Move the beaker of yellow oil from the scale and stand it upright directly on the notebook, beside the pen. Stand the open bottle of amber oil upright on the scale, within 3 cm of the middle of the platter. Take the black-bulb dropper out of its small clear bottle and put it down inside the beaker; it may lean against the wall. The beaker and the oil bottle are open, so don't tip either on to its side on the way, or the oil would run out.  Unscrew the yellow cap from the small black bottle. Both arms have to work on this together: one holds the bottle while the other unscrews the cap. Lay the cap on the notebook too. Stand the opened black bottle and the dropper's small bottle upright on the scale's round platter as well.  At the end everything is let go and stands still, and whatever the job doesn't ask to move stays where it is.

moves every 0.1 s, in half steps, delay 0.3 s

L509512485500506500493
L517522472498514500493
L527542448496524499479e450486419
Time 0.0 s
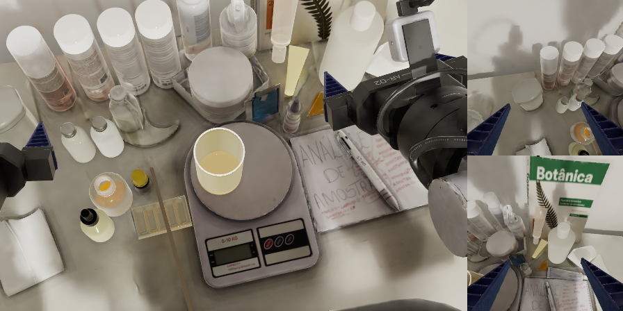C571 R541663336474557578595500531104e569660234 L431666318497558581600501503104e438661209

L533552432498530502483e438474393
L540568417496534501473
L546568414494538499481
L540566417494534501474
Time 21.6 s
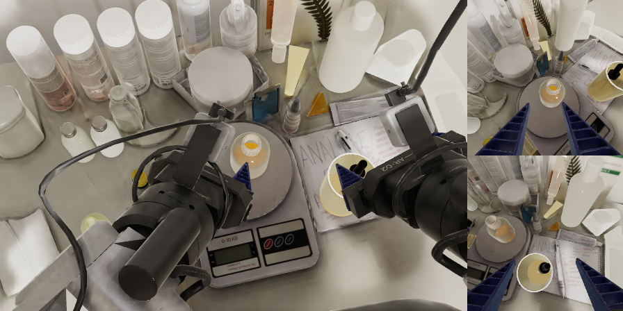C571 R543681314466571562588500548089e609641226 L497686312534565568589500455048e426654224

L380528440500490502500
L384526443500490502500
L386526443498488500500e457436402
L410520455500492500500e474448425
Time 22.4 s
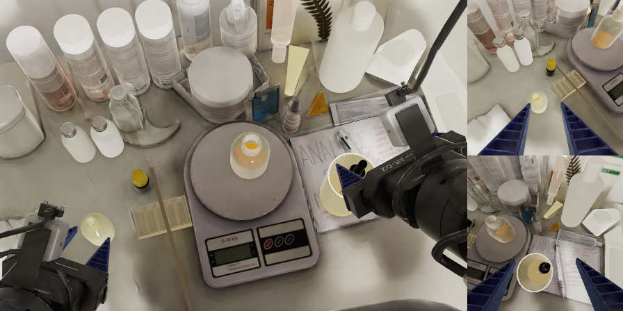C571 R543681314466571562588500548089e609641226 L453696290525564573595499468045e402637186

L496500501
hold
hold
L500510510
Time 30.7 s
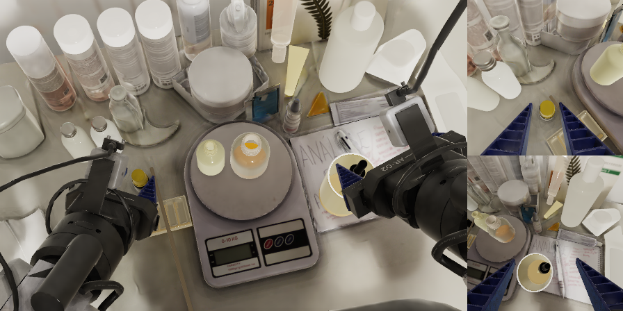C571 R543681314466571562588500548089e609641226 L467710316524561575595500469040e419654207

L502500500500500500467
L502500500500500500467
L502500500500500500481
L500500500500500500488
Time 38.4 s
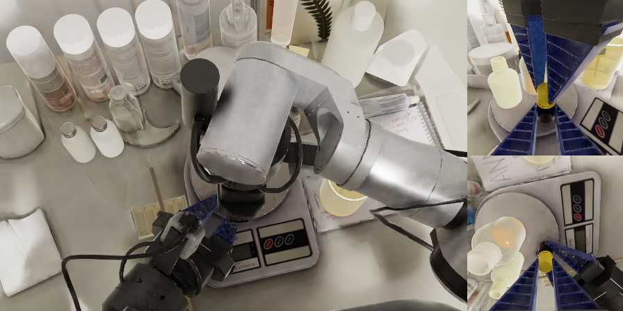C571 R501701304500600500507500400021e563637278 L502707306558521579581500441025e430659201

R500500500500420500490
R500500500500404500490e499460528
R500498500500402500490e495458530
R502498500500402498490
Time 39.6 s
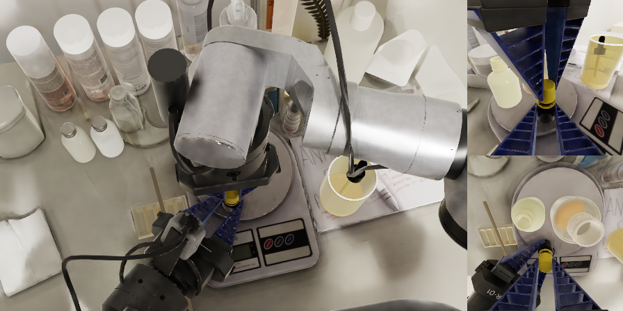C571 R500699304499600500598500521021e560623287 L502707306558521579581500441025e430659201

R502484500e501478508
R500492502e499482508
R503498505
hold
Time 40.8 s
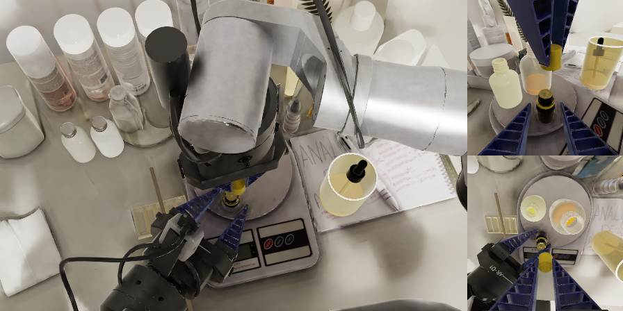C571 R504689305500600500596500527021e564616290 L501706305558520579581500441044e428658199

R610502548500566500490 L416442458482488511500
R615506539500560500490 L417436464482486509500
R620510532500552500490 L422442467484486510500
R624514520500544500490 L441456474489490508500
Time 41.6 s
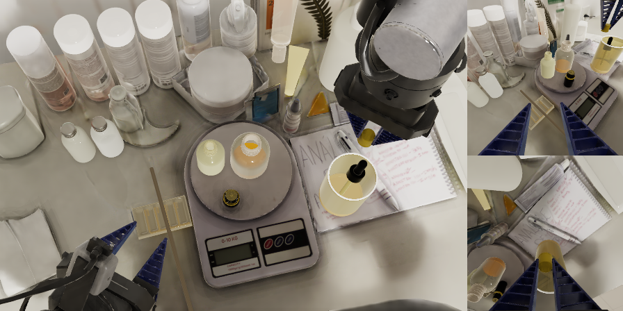C571 R549691321500600500586500449021e596611281 L474689290544541580588500452044e411642179

R530586501498518500490e493554483
R505586497500514502490
R506576499500512500490
R503552496
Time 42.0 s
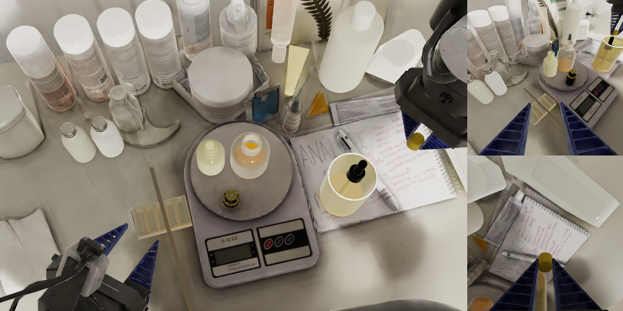C571 R565703323501600500574500432021e602614275 L472688289543542580588500453044e409640178

R503530496
R502512500
R500506498
hold
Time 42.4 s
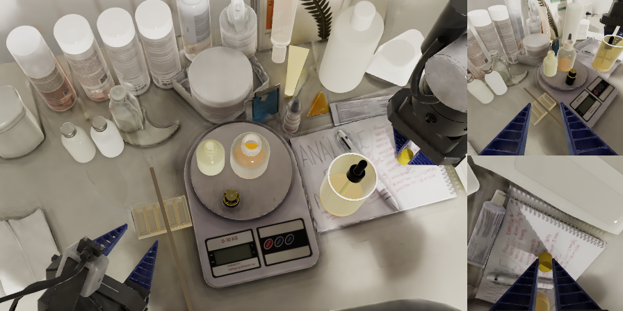C571 R566716323500600500569500428021e599621274 L472688289543542580588500453044e409640178

hold
R500500500500500500520
R500500500500500500520
R502480500500500500514
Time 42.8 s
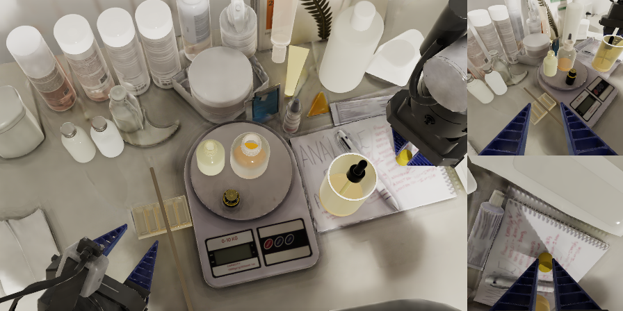C571 R566717323500600500569500428021e599622274 L472688289543542580588500453044e409640178

R504460501
R505424505
R505400505
R505388509
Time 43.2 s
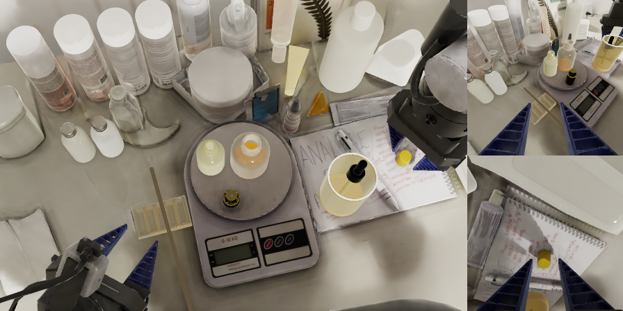C571 R566714322500600500569499428039e600620274 L472688289543542580588500453044e409640178

R505390507
R503414507
R503438505e508482499
R502470500e502496498
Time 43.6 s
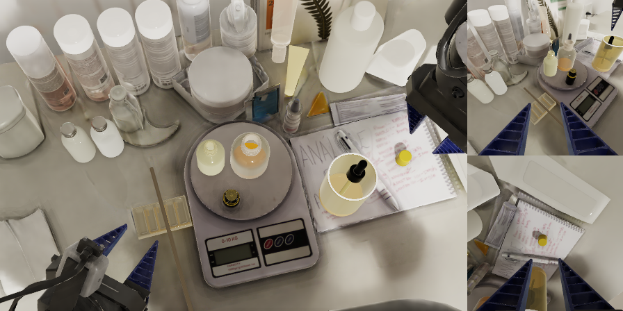C571 R568695322500600499569499428039e605612274 L472688289543542580588500453044e409640178

R500490502
hold
hold
hold
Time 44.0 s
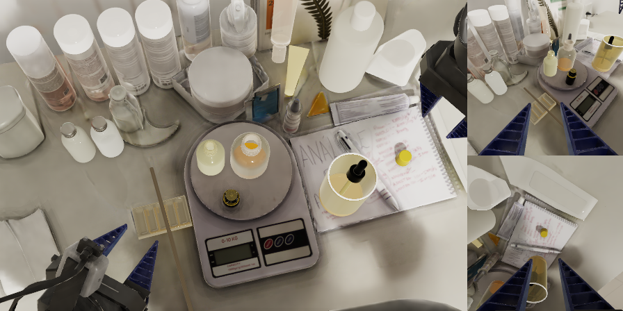C571 R568684323500600500569500428039e607607274 L472688289543542580588500453044e409640178

hold
hold
hold
hold
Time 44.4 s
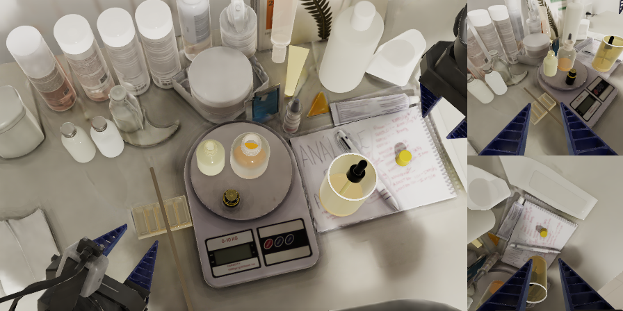C571 R568685323500600500569500428039e607607274 L472688289543542580588500453044e409640178

hold
hold
hold
hold
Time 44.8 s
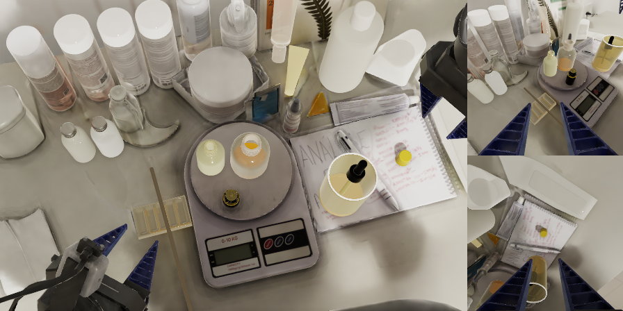C571 R568684323500600500569500428039e607607274 L472688289543542580588500453044e409640178

hold
hold
hold
hold
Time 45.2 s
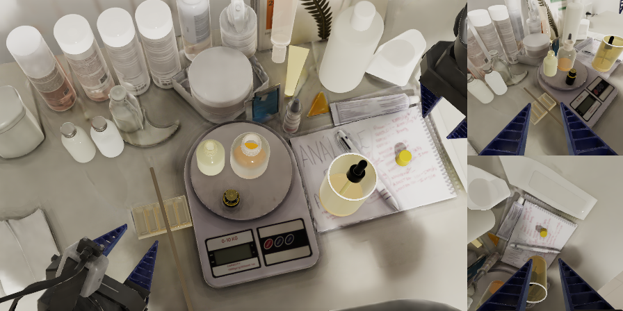C571 R568684323500600500569500428039e607607274 L472688289543542580588500453044e409640178

done
